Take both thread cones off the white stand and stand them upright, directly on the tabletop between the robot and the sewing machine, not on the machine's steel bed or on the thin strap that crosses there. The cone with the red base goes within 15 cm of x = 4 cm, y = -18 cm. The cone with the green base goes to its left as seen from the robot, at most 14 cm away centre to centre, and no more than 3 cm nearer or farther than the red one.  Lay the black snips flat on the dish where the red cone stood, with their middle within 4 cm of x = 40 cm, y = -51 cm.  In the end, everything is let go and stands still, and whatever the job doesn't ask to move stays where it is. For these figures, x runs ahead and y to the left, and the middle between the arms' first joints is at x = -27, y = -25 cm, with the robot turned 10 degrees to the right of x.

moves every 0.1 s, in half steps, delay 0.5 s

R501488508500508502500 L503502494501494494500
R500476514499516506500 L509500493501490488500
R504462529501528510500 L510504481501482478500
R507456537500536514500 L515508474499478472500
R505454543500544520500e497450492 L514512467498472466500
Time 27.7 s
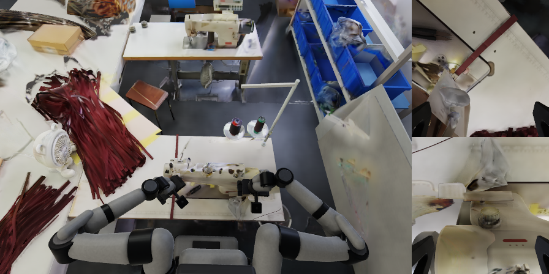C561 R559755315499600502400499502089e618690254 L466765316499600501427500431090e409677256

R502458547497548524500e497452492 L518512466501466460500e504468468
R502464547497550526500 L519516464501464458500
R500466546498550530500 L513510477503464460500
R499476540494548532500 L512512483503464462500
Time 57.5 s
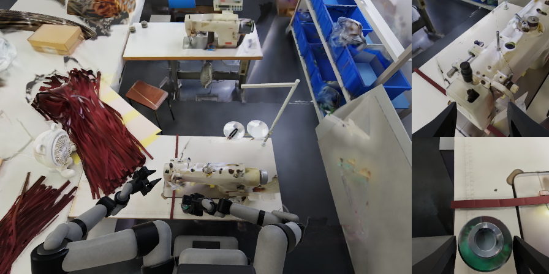C561 R481793307426567506509500600066e592729271 L452745333568545558562507422044e411660246

R570396521506516503500
R578392540510522499500
R582402553510524497500
R584416573511526495500e538390487
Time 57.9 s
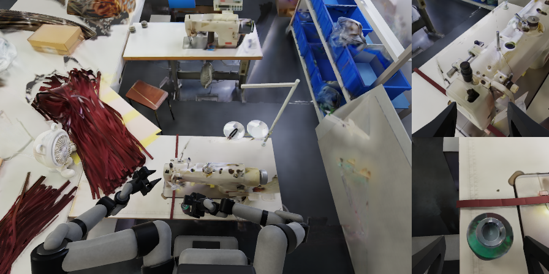C561 R485785305426567505508501600068e597723270 L452745333568545558562507422044e411660246

R586426585511526493500e527390491
R584436605513530492500
R584452615511536491500
R578474617507544493500
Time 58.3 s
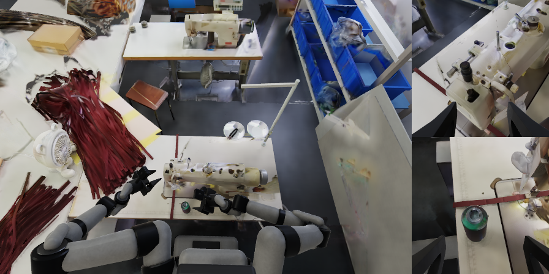C561 R498764311425564517520498598068e607708266 L452745333568545558562507422044e411660246

R578488621505550493500e489486521
R568502621503554494500e479510536
R555504622502554496500
R548514615500556500500
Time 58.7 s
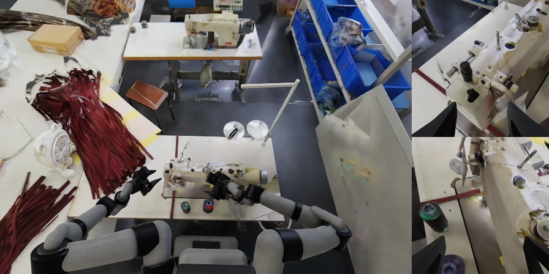C561 R512750329431564535538491592068e611694265 L452745333568545558562507422044e411660246

R549526609496552503500
R523518559498534502500
R523512555498538502500e385768486
R532518570496554501500e312806487
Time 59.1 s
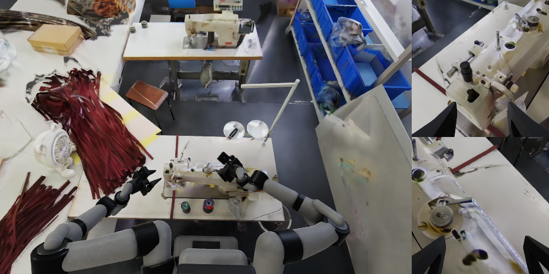C561 R527749355452565559569487571068e608695270 L452745333568545558562507422044e411660246

R553546579488576513500e263766497
R577574576477588519500e253670506
R570562567477578521500e288582520
R534540555483560522500e327520533
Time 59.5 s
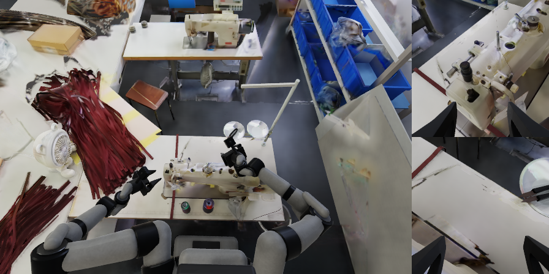C561 R534751372468565569584485552068e596712277 L452745333568545558562507422044e411660246

R498514536494534517500
R495502528499522510500
R510500515498514502500
R508498503498506500500
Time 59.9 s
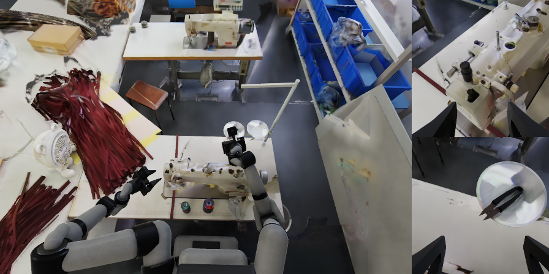C561 R545756388499567574599491509068e568741279 L452745333568545558562507422044e411660246

R506492501
R508496501
R508496501
R508496499
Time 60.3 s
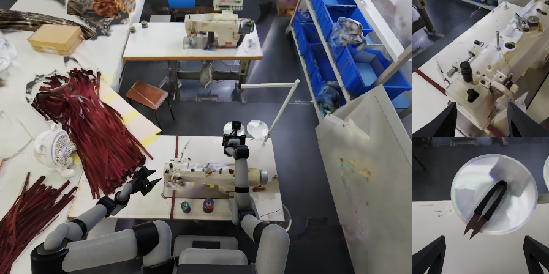C561 R545760393506570571600500492068e549742283 L452745333568545558562507422044e411660246

R506496501
hold
hold
hold
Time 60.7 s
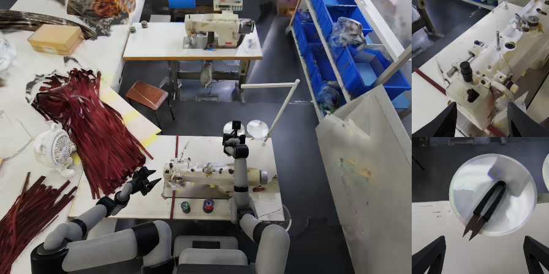C561 R545759393506570571600500492068e548742284 L452745333568545558562507422044e411660246

hold
hold
R501510512500504500478
R503522525500506500478
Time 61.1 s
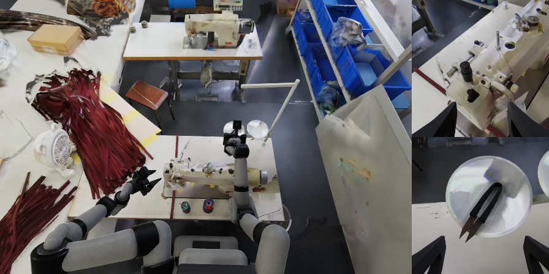C561 R546758394507570571600499491068e548742284 L452745333568545558562507422044e411660246

R506542549502512498489
R512556568502516498500e461450539
R505548555500510500500e461450537
R487526543
R486514533
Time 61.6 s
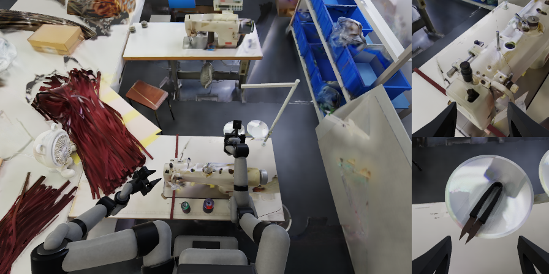C561 R546761396508570571599500489045e546739286 L452745333568545558562507422044e411660246

R497518522
R500514514e483480510
R499510510e479484507
R491506507
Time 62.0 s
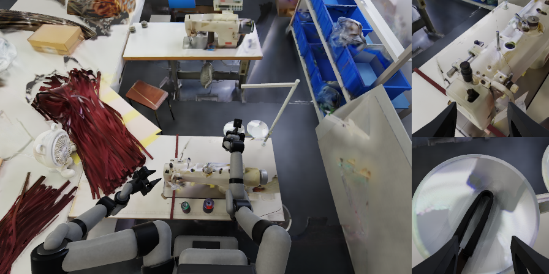C561 R549771406515570570598499480046e542732291 L452745333568545558562507422044e411660246

R488504502
R496498503
R496500503
R496500503
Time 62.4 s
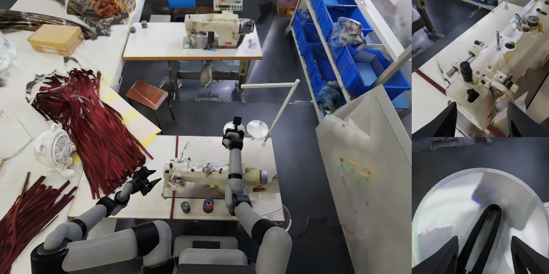C561 R550773409516570570598498480046e540727294 L452745333568545558562507422044e411660246

R498498504
hold
hold
hold
R500500500500500500462
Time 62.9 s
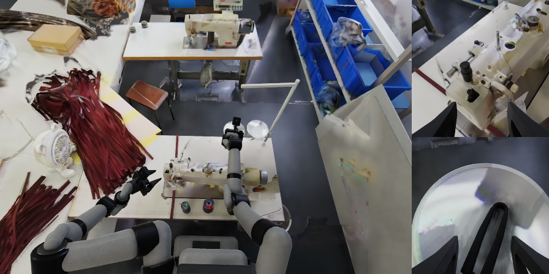C561 R549774409515570570598499481046e539727295 L452745333568545558562507422044e411660246

R500500500500500500462
R500500500500500500477
R500502500500500500490
R500502500500500500490
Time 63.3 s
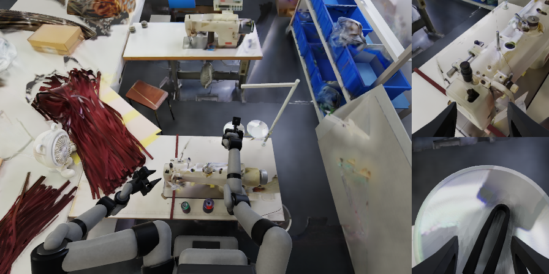C561 R549774409514570570598499481046e539727295 L452745333568545558562507422044e411660246

R500500500500500500490
R500494502502500498490
R501490504
R503490506508500499490
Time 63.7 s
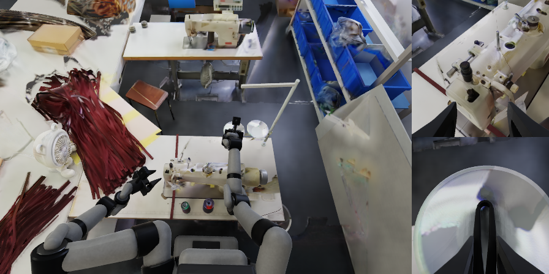C561 R549774410514570570598499481019e539727294 L452745333568545558562507422044e411660246

R505486511512498498490
R509480523525496495490e492522485
R510480531537494495490e494528481
R500500500500500500490
R500500500500500500490
R489472521514498498490
R499494510508498499490
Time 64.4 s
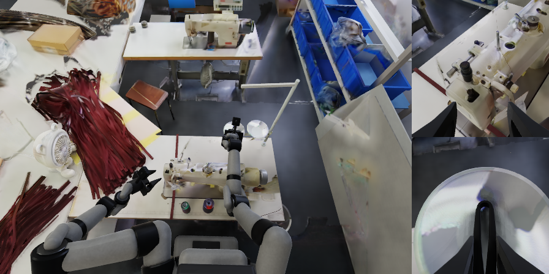C561 R548774409514569571598498482019e539728294 L452745333568545558562507422044e411660246

R503514492
R505512495
R503512494
R502508496
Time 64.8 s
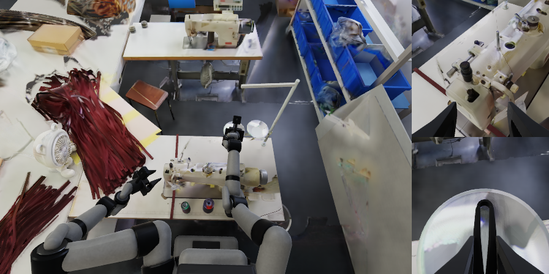C561 R548767415514557581599499483018e537729293 L452745333568545558562507422044e411660246

R502504496
R502504498
R500504498
hold
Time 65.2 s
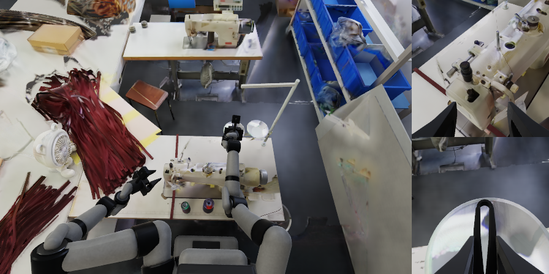C561 R548768414514558580599499484018e537730293 L452745333568545558562507422044e411660246

hold
R502504500502500500490
R504506502504500500490
R508510503506500501490
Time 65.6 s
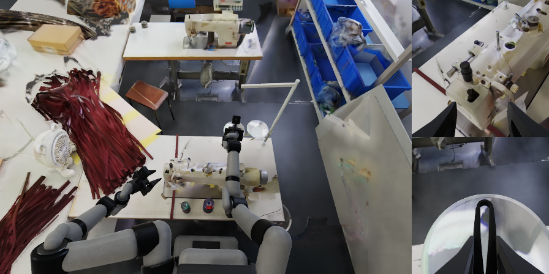C561 R549769414514559580599498484018e538730292 L452745333568545558562507422044e411660246

R506504503
R506508501504502500490
R506510501
R506512501504500499490
R506510501
R502510498
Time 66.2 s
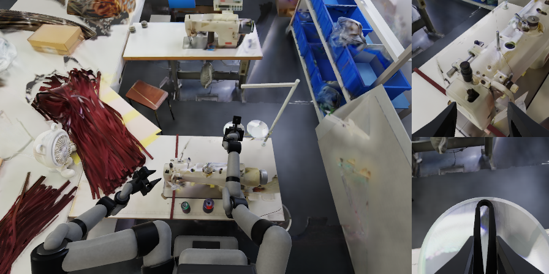C561 R550770414514556581599499483018e538731292 L452745333568545558562507422044e411660246

R500500500
hold
R500500498
R500500496
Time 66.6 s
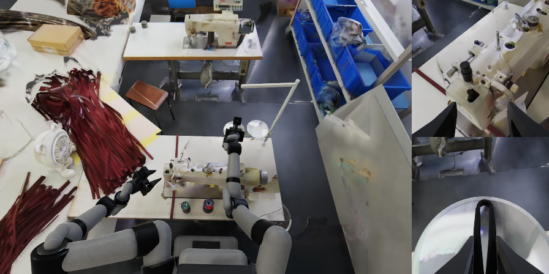C561 R550771415514554583599500483018e538731292 L452745333568545558562507422044e411660246

R499504496
hold
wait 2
R500500502504500499490
R501500504508500499490
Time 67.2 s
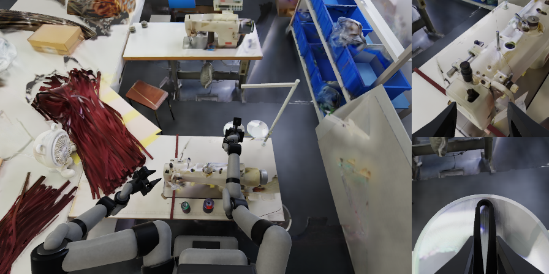C561 R550772414514554583599500483018e538732291 L452745333568545558562507422044e411660246

R501500504506500499490
hold
R504494502
R502496502
R502496502
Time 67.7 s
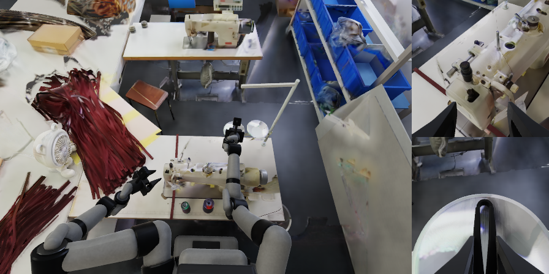C561 R550771414514553584599500483018e538732291 L452745333568545558562507422044e411660246

R502496502
hold
hold
R500500500500500500528
R500500500500500500528
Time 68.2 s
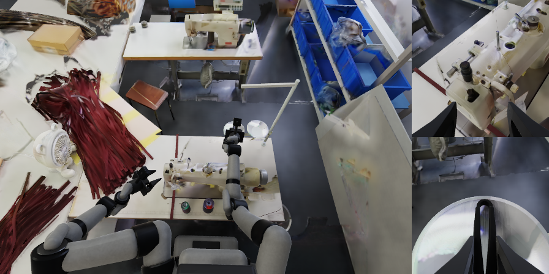C561 R550771415515551584599500483018e538733291 L452745333568545558562507422044e411660246

R500500500500500500520
hold
hold
hold
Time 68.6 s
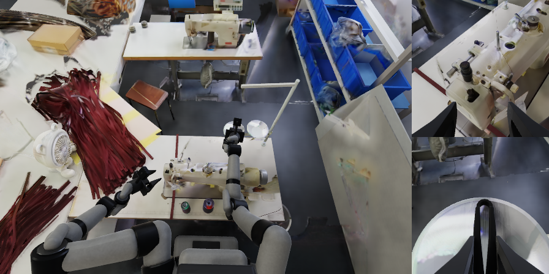C561 R551771415515551585599500483025e538733291 L452745333568545558562507422044e411660246

hold
R500494498
R499490496
R496480487
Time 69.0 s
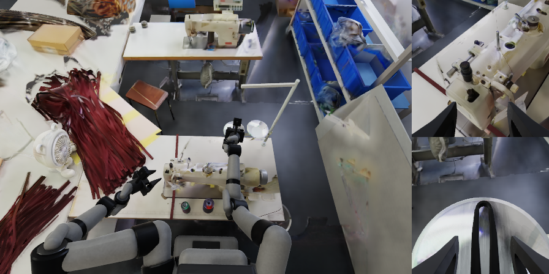C561 R551771415515551585599500483045e538733290 L452745333568545558562507422044e411660246

R494472481
R493456463492496503500
R489448444482492502500
R493446445482494502500
R498456451484494502500
R499476462486494500500
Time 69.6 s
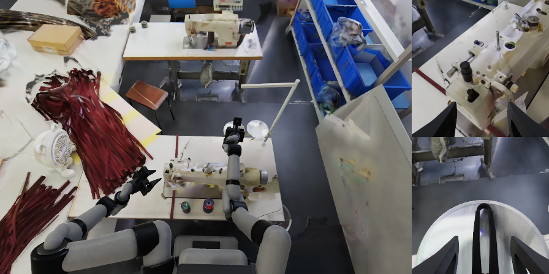C561 R550766413515551585599499483045e538735289 L452745333568545558562507422044e411660246

R499482472490496501500
R500492484494498499500e494500499
R499494494
R494502497
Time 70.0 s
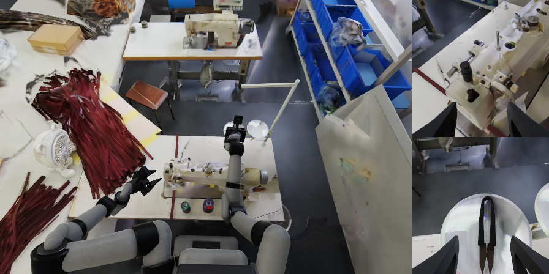C561 R548755403509561579599500489045e537738286 L452745333568545558562507422044e411660246

R494504497
R494502497
R496502498
R496502500
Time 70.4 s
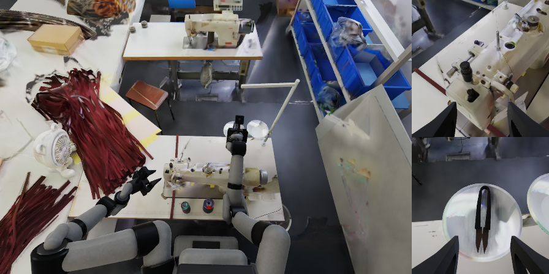C561 R549752400509564577599498490045e538739285 L452745333568545558562507422044e411660246

hold
hold
hold
hold
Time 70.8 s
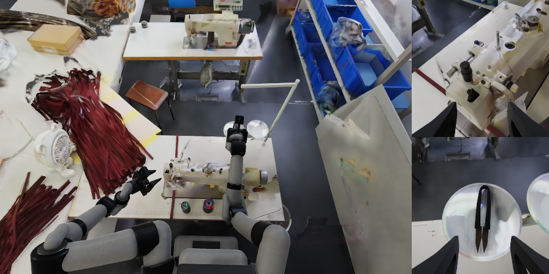C561 R548753399508564576600498490045e538739285 L452745333568545558562507422044e411660246

hold
hold
hold
hold
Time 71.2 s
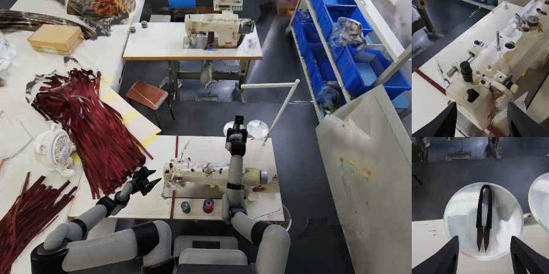C561 R548753399508564576600499490045e537739285 L452745333568545558562507422044e411660246

hold
hold
hold
hold
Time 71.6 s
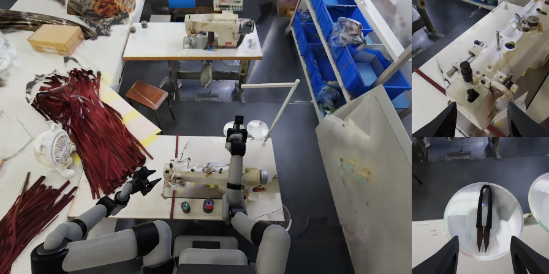C561 R548753399508564576600499490045e537739285 L452745333568545558562507422044e411660246

hold
hold
hold
hold
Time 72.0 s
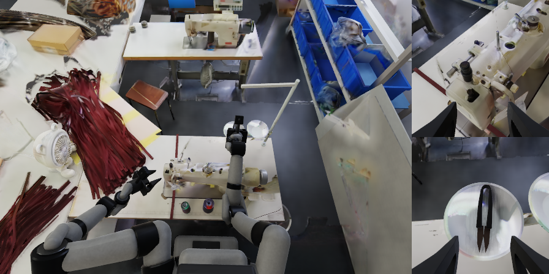C561 R548753399508564576600499490045e537739285 L452745333568545558562507422044e411660246

done
